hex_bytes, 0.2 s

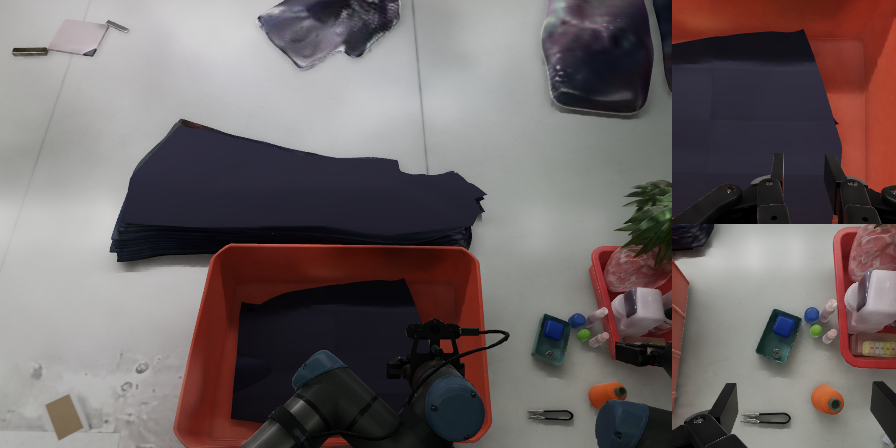R 555 933 240, 0 91 41, 100 0 -1, 88. L 155 984 228, 0 91 42, 100 0 0, 30. Camera 1277, 0 88 47, 100 0 0

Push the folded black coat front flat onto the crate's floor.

done
